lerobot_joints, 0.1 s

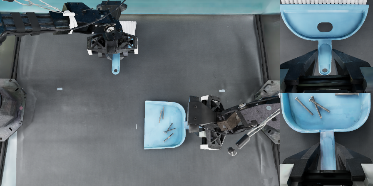R joints 13 -5 58 -25 12 40, -44 -170 36, 2 45 -89, 100 -7 -1, 23. L joints 26 22 10 -1 58 -65, 180 82 50, 0 -2 -100, 2 -100 2, 24. Camera -171 -11 815, 28 1 -96, 1 -100 -1
{"right_j1.pos": 13.3, "right_j2.pos": -4.9, "right_j3.pos": 58.4, "right_j4.pos": -25.1, "right_j5.pos": 12.1, "right_j6.pos": 40.5, "right_grip.pos": 37, "left_j1.pos": 25.8, "left_j2.pos": 21.7, "left_j3.pos": 9.8, "left_j4.pos": -0.8, "left_j5.pos": 57.7, "left_j6.pos": -64.7, "left_grip.pos": 39}

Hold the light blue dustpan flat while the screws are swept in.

{"right_j1.pos": 14.0, "right_j2.pos": -3.2, "right_j3.pos": 58.0, "right_j4.pos": -29.1, "right_j5.pos": 11.1, "right_j6.pos": 42.8, "right_grip.pos": 0, "left_j1.pos": 25.1, "left_j2.pos": 23.9, "left_j3.pos": 8.5, "left_j4.pos": -0.5, "left_j5.pos": 57.3, "left_j6.pos": -66.3, "left_grip.pos": 0}
